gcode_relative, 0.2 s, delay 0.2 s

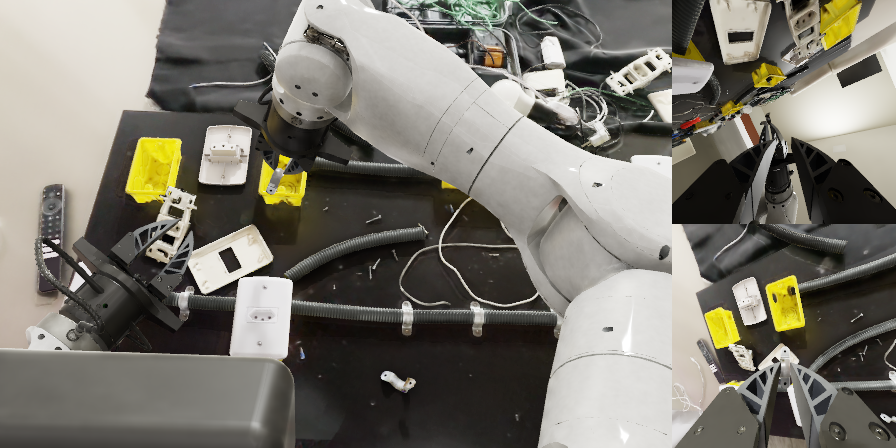R 485 19 171, 12 25 -96, -25 -93 -28, 12. L 377 132 180, 87 -46 -16, 48 77 42, 29. Camera 29 -79 819, 50 3 -86, 5 -100 0

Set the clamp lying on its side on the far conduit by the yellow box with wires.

T1 G91 G1 X14.7 Y-26.7 Z-8.8 A-2.8 B-2.9 C1.5 S5.6
T2 G91 G1 X0.4 Y10.2 Z3.0 A2.7 B0.5 C-4.2 S30.0
